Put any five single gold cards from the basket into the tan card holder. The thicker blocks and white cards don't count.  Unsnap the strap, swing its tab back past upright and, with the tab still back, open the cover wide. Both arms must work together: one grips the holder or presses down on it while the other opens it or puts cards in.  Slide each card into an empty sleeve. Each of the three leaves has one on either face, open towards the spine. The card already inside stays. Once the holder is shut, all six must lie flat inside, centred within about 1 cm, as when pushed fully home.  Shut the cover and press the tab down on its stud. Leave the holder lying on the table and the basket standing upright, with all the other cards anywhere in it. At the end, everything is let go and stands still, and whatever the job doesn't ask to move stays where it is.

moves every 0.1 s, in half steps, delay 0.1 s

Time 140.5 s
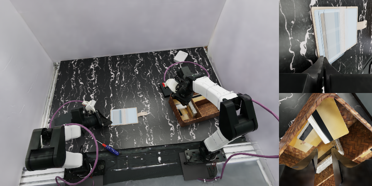C557 R558705369489597520552489585026 L454718346562554556567425498000

R520458502508560497500 L493518489491498505500
R520460502508560497500 L493518489491498505500
R520458502508560497500 L493518489491498505500
R520458504508560497500 L493518489491498505500
R520458504509562495500 L493518489491498505500
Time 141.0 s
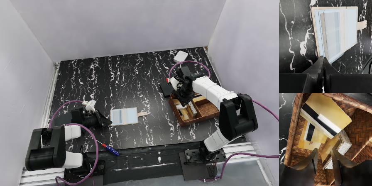C557 R559704367496598521579491561026 L454718346562554556567425498000

R522458504509562495500 L493518489491498505500
R522460502507562495500 L493518489491498505500
R522462504507546495500 L493518489491498505500
R519464508507530493500 L493518489491498507500
R521468510507516493500 L493520489491498507500
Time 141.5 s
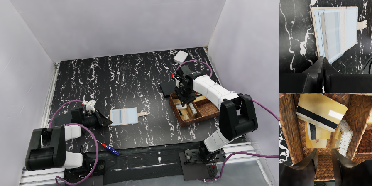C557 R559703366501598521593491536026 L454718346562554556567425498000

R521468512507510493500 L493518489491498505500
R521470512507508491500 L493518489491496505500
R521470512509506491500 L493518489491498505500
R519474512509504493500 L493518489491498505500
R515482508505502494500 L493518489491498505500
